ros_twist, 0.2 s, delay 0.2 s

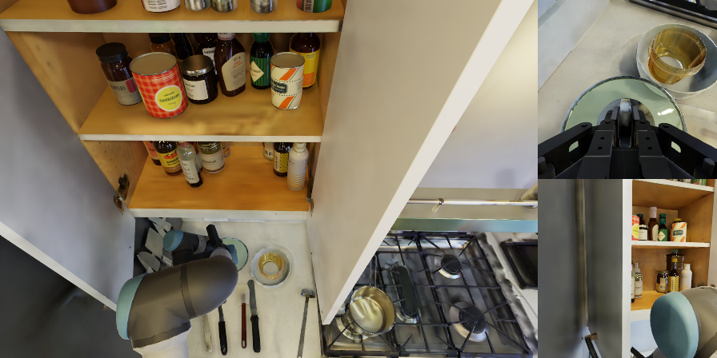R 713 70 146, 14 -60 -79, -97 -24 0, 13. Camera 143 -26 1305, 62 -10 -78, -16 -99 -1

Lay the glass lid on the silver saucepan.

twist: {linear: {x: -0.004, y: -0.002, z: 0.002}, angular: {x: 0.01, y: 0.01, z: 0.02}}
gripper: {position: 0.000}
